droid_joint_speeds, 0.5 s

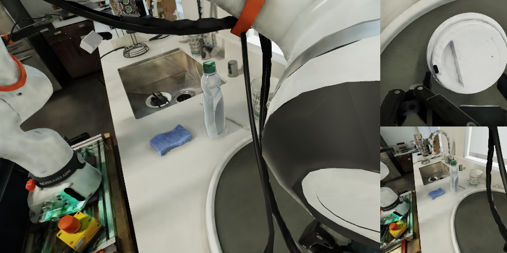R joints -38 30 -14 -95 8 124 -75, 435 -517 63, -2 0 -100, -34 94 1, 84. Camera 283 -482 415, 20 71 -67, 89 -41 -18

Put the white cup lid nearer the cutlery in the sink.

[0.15, -0.37, 0.01, -0.51, -0.10, 0.16, 0.18, 0.31]
